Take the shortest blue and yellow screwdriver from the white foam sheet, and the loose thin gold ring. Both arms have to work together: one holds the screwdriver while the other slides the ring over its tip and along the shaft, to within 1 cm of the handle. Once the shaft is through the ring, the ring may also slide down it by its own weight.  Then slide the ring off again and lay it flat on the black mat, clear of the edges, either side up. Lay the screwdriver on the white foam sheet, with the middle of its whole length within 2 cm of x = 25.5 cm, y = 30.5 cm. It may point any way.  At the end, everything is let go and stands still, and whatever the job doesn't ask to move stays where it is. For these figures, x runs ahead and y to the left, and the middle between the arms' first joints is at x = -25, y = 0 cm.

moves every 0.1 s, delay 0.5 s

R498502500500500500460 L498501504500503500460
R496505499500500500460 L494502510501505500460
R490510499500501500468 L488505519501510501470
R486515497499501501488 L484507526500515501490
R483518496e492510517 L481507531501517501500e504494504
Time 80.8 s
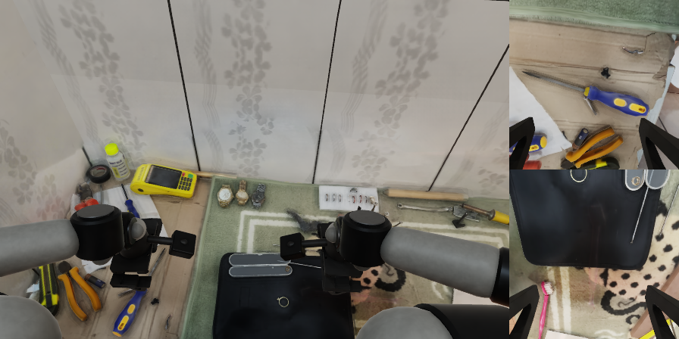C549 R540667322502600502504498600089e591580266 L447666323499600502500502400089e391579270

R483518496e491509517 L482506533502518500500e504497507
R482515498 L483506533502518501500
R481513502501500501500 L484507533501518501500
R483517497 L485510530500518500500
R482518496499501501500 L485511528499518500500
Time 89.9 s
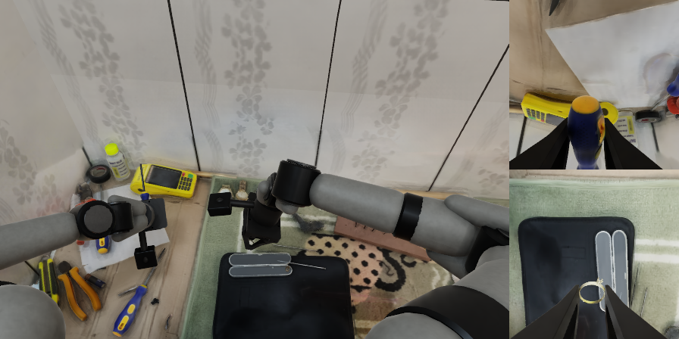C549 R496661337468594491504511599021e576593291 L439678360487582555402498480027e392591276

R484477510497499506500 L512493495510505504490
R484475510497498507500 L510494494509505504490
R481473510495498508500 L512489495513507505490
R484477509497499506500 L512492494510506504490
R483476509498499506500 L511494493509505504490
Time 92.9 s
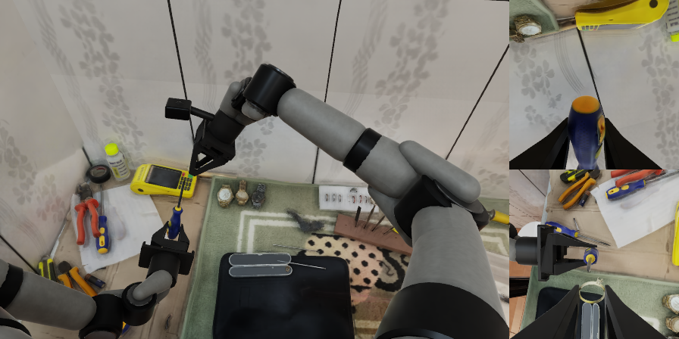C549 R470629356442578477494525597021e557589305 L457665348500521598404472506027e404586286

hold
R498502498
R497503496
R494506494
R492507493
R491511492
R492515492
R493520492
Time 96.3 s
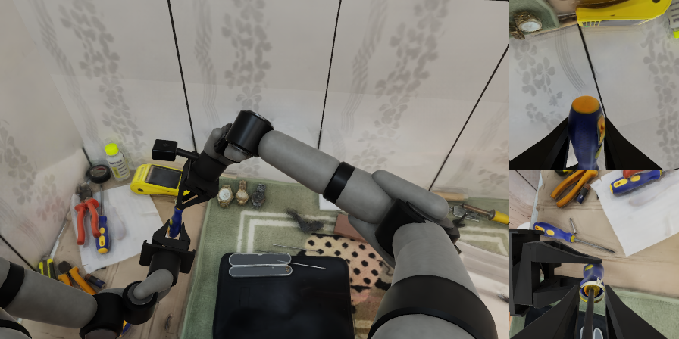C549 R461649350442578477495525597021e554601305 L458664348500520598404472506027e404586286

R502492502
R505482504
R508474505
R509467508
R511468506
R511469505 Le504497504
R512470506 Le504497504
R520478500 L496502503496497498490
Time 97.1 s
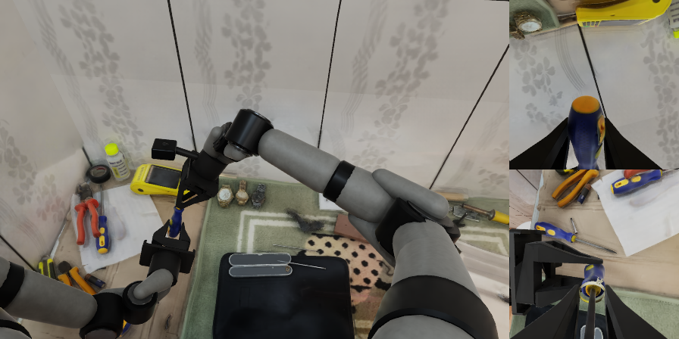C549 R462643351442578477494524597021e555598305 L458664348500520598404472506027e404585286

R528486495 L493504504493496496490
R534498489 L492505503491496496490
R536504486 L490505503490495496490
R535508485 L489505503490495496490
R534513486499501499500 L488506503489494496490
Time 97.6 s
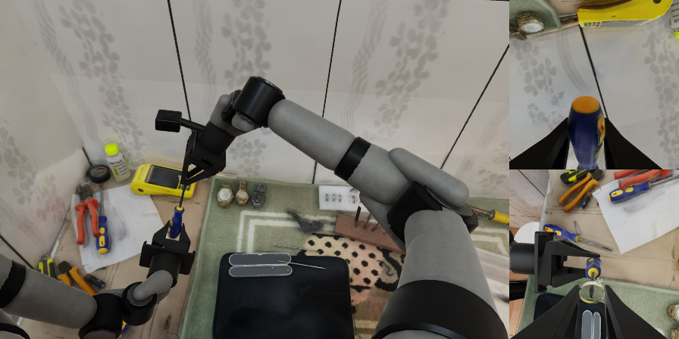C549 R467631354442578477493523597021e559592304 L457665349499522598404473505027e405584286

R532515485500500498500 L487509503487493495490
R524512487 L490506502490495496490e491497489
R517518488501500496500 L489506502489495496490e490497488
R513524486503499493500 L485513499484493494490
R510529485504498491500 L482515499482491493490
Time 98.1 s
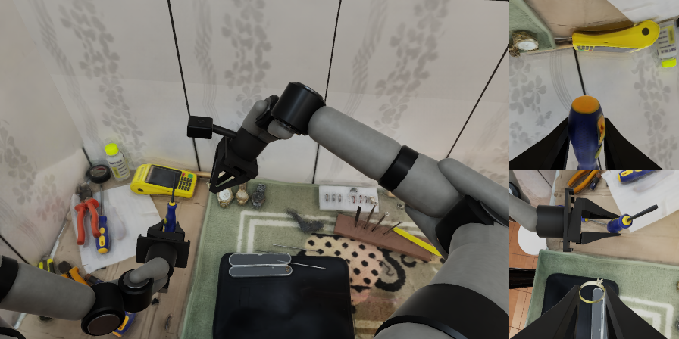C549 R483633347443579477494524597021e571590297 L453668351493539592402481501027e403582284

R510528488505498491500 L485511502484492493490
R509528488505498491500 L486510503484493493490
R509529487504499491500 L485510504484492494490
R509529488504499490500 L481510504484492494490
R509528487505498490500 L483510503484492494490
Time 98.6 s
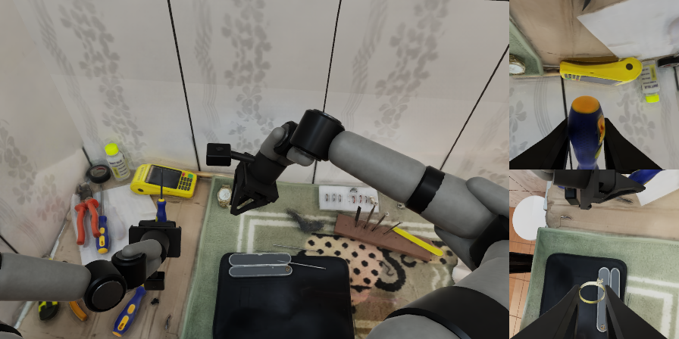C549 R491644340451584479493520598021e577590291 L446673353487560579401490492027e400579280

R507527488505498491500 L482511503484492494490
R505526488505497492500 L484511503484492493490
R506527489505498491500 L486513502484492493490
R506527487505498491500 L490514501483493493490
R504526487505497491500 L491514501483493493490
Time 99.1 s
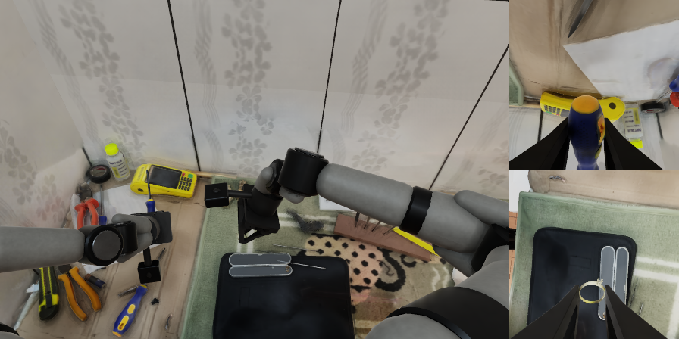C549 R496660333467593485493514599021e577592290 L440677355487582556402497480027e399577280

R504527487505497491500 L490513502483493492490
R504528488505498491500 L490514501483493492490
R507529489505499491500 L490515500483492493490
R506527490504499493500 L493517499485494494490
R504524492503499494500 L497517500489496495490
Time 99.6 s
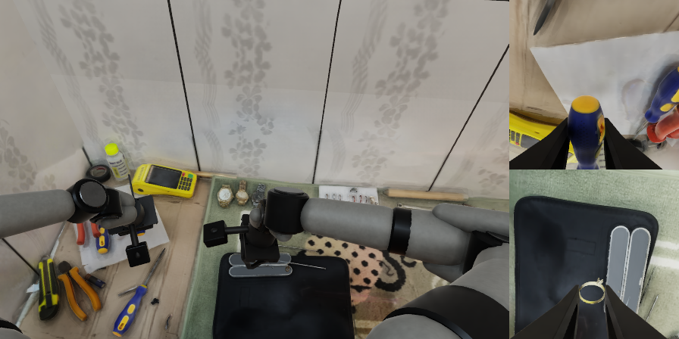C549 R499675327483598492489506599021e575595291 L430682359490595530406501466027e401579284

R503517497502499496500 L501514498492497497490
R501514498 L503514498495499498490
R502512501501500499500 L504513499497500498490
R501513499 L502513499
R500510499 L503512499
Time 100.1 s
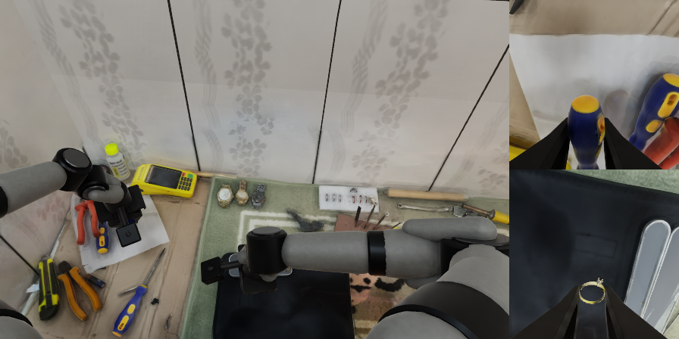C549 R501689321497600499486501599021e570601293 L423687361498600505411501455027e405586291

R500506500 L504508499498501499490
R501505500 L505506499
R501506500 L504506499
R501506500 L503508498
R501506501 L503508498
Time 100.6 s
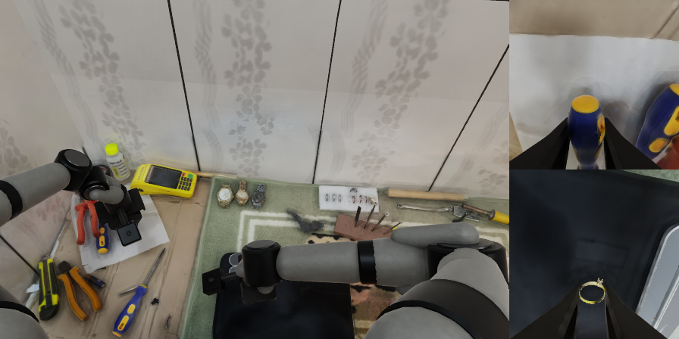C549 R501695320499600500485500599021e568605294 L422692361499600501412500453027e408591294

R501504501 L504506498
R501503500 L505505499
R501503500 L504504499
R501503501 L504504498
L504503498
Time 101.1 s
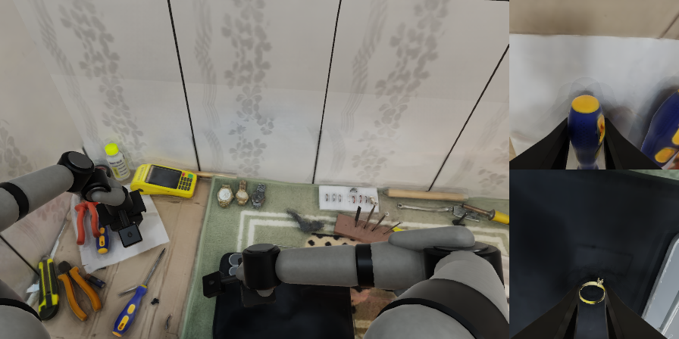C549 R502698320499600500485500599021e568606294 L422695362499600499412499453027e409593296

L504502499
L504502499
L504502498
L503502498
L503501499
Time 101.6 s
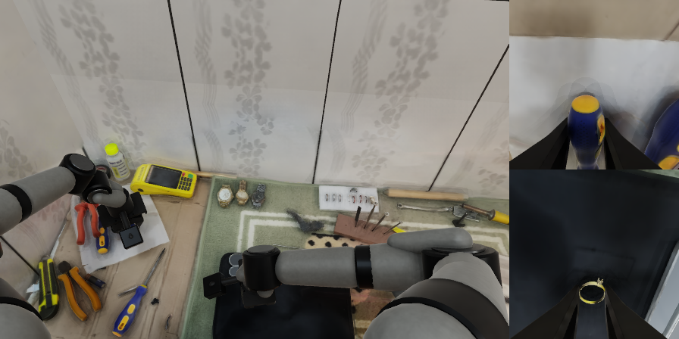C549 R502699320499600500485500599021e568607294 L423696362499600499412499453027e410594296

L502501499
L501501499
R500500500500500499514 L501501499500500500514
R500500500500500499512 L501501500500500499512
R500499499500500499508 L500500500500500500511
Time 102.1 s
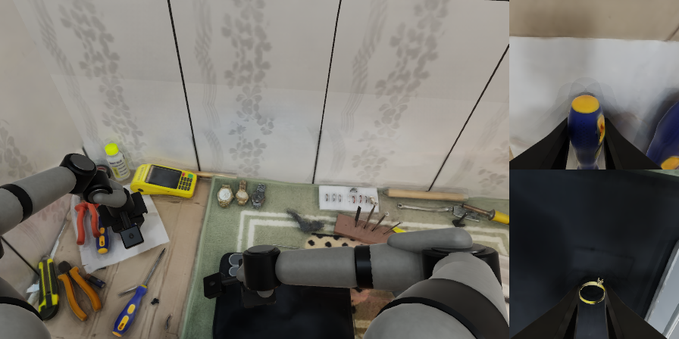C549 R502699320499600500486500599021e568607294 L423696362500600499412500453027e410594296

R501498500 L499499500
R500487499 L497486501
R500477500 L496476501
R499466500 L496463504
R504463500 L494457504
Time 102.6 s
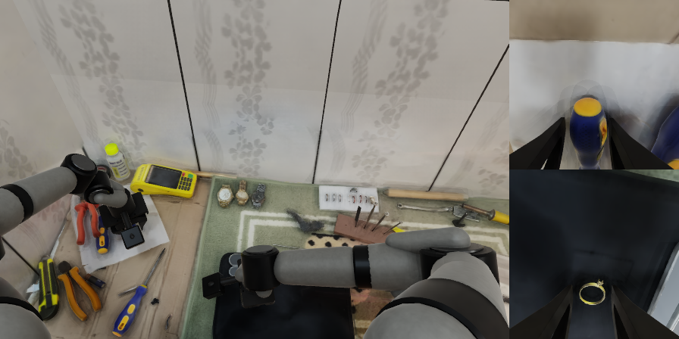C549 R501699320500600500485500599032e568607294 L424696362501600499411500454038e410594296

R502467501 L496464502
R502475501 L496473502
R503488498 L497487500
R502495498 L498495499
R502499498 L498498498
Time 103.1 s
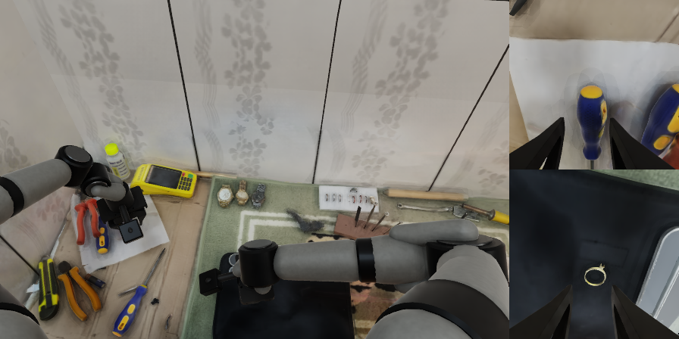C549 R501688319500600500484500599032e568602295 L424686361501600499412500453038e408589294

R502499498 L498497499
R502499498 L498497499
R502499498 L498497500
L499498500
hold
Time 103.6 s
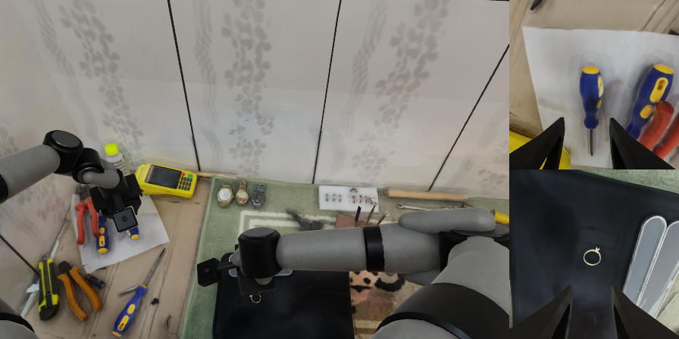C549 R501682320500600501484499599032e569597295 L424680362500600499412500453038e407584293

hold
hold
hold
hold
hold
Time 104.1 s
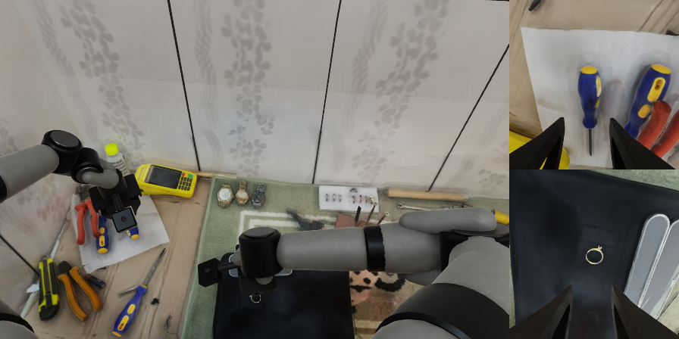C549 R501682320500600500485500599032e570596295 L423679362500600499412500453038e407584292

hold
hold
hold
hold
hold
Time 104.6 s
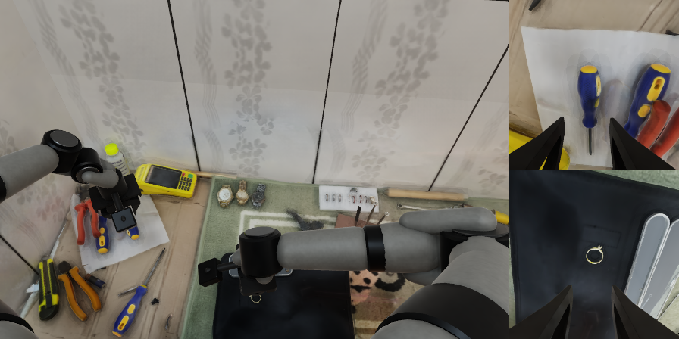C549 R501682320500600500485500599032e570596295 L423679362500600499412500453038e406584292

hold
hold
hold
hold
hold
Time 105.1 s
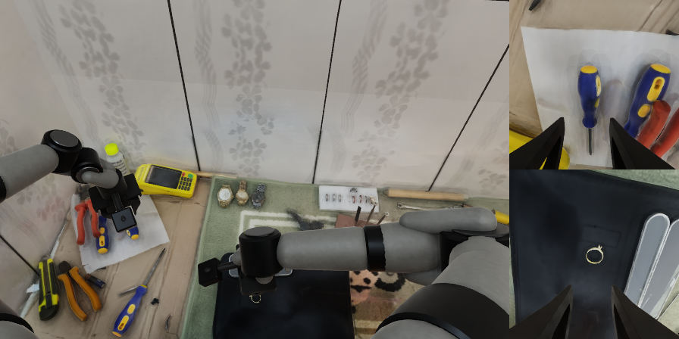C549 R501682320500600500485500599032e570596295 L423679362500600499412500453038e406584292

done
